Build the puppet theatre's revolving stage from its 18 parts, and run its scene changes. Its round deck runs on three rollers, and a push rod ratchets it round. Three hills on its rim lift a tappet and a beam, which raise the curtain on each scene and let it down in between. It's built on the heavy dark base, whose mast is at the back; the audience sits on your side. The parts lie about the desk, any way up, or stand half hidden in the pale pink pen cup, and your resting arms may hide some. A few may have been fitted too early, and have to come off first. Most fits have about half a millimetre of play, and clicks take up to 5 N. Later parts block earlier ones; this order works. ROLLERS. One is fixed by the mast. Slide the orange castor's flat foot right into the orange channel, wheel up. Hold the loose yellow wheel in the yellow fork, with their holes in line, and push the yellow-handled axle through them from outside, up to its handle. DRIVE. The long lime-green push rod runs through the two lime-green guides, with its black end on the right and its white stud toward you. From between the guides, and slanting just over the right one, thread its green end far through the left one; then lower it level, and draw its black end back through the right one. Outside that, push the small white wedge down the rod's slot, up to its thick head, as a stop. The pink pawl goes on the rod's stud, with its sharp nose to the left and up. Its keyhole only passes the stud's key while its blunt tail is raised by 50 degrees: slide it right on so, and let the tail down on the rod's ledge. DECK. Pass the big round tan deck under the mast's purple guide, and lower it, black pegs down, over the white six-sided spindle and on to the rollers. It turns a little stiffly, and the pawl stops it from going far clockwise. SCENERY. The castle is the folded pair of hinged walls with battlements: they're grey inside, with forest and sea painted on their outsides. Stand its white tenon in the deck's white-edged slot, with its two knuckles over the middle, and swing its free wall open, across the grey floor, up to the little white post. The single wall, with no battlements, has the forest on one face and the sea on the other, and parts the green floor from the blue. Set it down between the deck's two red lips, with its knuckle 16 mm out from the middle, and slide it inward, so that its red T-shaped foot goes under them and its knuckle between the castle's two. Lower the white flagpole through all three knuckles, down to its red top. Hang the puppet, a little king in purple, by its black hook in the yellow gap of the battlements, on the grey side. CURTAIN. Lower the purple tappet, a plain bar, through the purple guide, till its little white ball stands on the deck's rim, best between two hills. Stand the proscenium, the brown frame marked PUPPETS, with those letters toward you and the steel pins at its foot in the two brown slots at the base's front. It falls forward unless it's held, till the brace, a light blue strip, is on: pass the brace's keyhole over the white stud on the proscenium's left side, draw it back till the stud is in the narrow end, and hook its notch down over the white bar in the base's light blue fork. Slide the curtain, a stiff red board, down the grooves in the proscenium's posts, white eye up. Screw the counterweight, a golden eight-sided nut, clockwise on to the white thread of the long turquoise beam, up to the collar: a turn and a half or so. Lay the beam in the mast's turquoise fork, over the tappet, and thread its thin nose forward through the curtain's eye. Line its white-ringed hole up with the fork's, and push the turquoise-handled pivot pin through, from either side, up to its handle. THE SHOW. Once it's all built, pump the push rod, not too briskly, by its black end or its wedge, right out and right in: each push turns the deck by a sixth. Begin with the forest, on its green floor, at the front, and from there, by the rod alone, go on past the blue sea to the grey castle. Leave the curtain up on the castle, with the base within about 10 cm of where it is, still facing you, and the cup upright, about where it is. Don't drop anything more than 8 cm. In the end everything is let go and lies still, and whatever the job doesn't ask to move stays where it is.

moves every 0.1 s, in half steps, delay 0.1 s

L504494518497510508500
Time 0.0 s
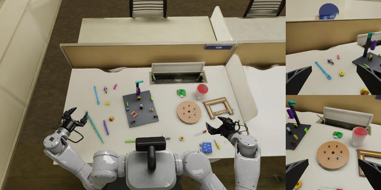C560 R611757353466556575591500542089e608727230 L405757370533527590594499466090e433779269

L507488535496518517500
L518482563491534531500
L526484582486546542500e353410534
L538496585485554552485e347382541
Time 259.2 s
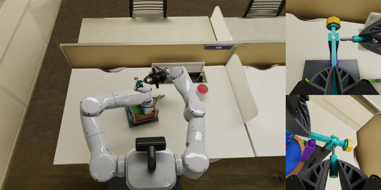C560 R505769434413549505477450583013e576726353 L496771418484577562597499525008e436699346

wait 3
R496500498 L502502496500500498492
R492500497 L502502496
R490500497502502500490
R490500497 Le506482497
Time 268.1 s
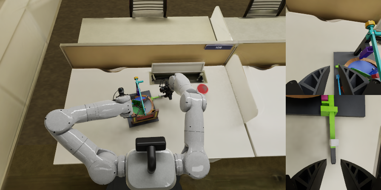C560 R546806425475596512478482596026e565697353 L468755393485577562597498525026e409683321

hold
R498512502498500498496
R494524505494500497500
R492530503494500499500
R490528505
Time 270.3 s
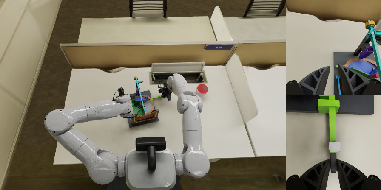C560 R545813426476597508477487596011e564706355 L468755393485577562597498525026e409683321

R521500506
R521500506
R521500506
R519500506
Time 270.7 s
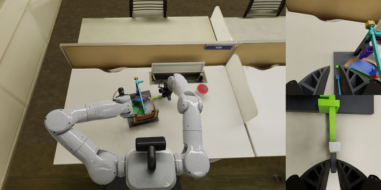C560 R545813426475597507477487596011e564706355 L468755393485577562597498525026e409683321

R510500503
R502500500
R492500499
R483500496
R473500495
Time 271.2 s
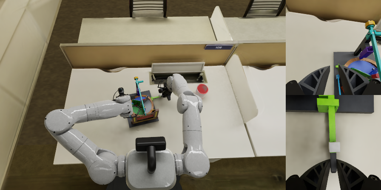C560 R545813426478597509478487597011e563706355 L468755393485577562597498525026e409683321

R465500491
R457500490
R461500490
R461498492
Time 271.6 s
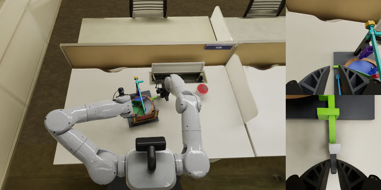C560 R541813425478597509478486597011e561704355 L468755393485577562597498525026e409683321

R459498490
R457498490
R453498489
R455498490
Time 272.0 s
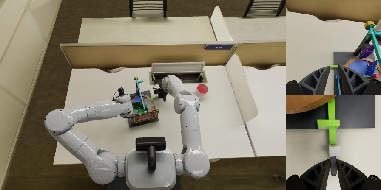C560 R536813424479597509478486597011e559704354 L468755393485577562597498525026e409683321

R459498490
R469498493
R473498495
R479498494
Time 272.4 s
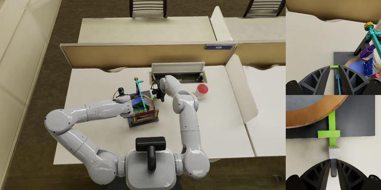C560 R533813423479597509478486597011e557703354 L468755393485577562597498525026e409683321

R482498496
R482498496
R483498496
R483498496
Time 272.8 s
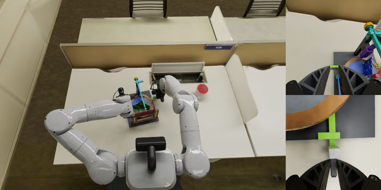C560 R533813423479597509478486597011e557703354 L468755393485577562597498525026e409683321

R484498498
R486498497
R486498497
R486498497
R486498497
R486498497
R486498497
R486498497
R488498497
R488498497
R488498497
R488498497
R490498497
R490498497
R490498497
R490498499
R490498499
R492498499
R492498499
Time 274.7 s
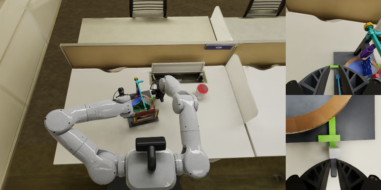C560 R532813423478597508478486597011e557703354 L468755393485577562597498525026e409683321

R492498499
R492498499
R492498499
R494498499
R494498499
R494498499
R494498499
R494498499
R496498498
R496498498
R496498498
R496498500
R496498500
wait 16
R515500505
R527500507
R543500512
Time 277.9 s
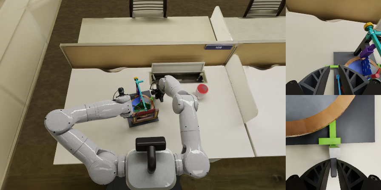C560 R531813422475597507477486596011e558704354 L468755393485577562597498525026e409683321

R560500516502504496500
R574500519503506492500
R580500520503504492500
R570500519501504492500
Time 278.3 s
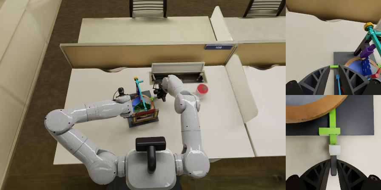C560 R537813424474596507476486596011e561705355 L468755393485577562597498525026e409683321

R560502516501504494500
R548502513503504494500
R546502514503504494500
R543502512503504492500
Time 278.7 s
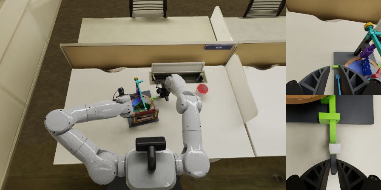C560 R541813425473596507477486596011e563706355 L468755393485577562597498525026e409683321

R541502512503504492500
R537502510503504492500
R537502510503504492500
R527502507503504492500
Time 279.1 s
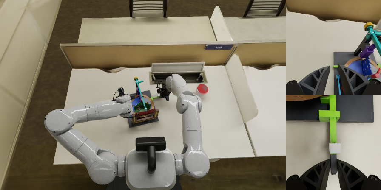C560 R541813425474596507476486596011e563706355 L468755393485577562597498525026e409683321

R518502504503504492500
R508502503501504494500
R498502500
R490502497
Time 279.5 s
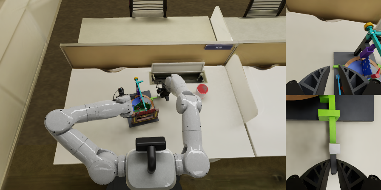C560 R541813425476597508478487597011e562705355 L468755393485577562597498525026e409683321

R480502496
R471502493
R465502491
R477502494
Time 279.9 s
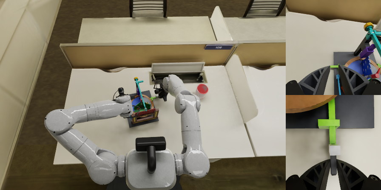C560 R536813424476597508478487597011e560704355 L468755393485577562597498525026e409683321

R482502496
R475502494
R475502494
R475500494
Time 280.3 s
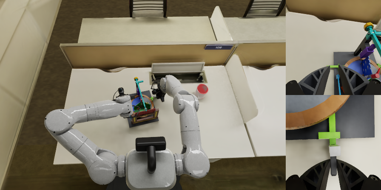C560 R532813423477597508478487597011e558703354 L468755393485577562597498525026e409683321

R475500494
R483500496
R488500497
R490500499
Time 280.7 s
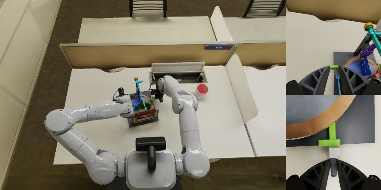C560 R530813422478597509478486597011e557703354 L468755393485577562597498525026e409683321

R492502499
R492502499
R492500499
R492500499
R492502499
R494502499
R494500499
R494500499
R494502499
R494502499
R508500503
R523500506
R541500510
R558500515
